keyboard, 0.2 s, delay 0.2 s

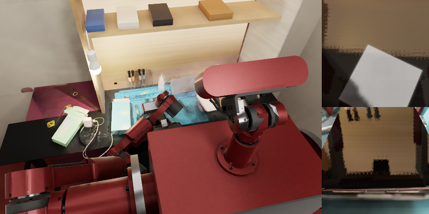R -2 939 750, -27 38 89, 96 0 29, 78. L -28 931 829, -13 86 49, 96 -1 27, 85. Camera 962, 0 74 68, 100 0 0

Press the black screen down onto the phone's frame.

R> x6 L> a1 x1
